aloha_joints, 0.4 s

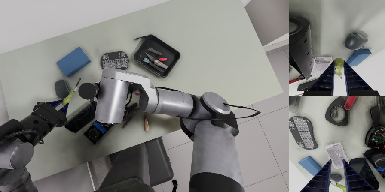R joints -38 -36 37 -122 -39 96 74, 350 -87 107, 26 10 -96, -95 22 -23, 29. L joints -4 12 -10 -127 17 87 -50, 366 129 77, 46 -22 -86, 79 55 28, 22. Camera 214 -191 702, 11 -4 -99, -33 -94 0
[-0.070, 0.211, -0.166, -2.216, 0.304, 1.510, -0.880, 0.22, -0.660, -0.630, 0.644, -2.130, -0.678, 1.684, 1.287, 0.28]

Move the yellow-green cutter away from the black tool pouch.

[0.111, 0.256, 0.076, -2.297, 0.394, 1.482, -1.151, 0.00, -0.364, -0.845, 0.410, -2.227, -0.847, 1.625, 1.551, 0.28]
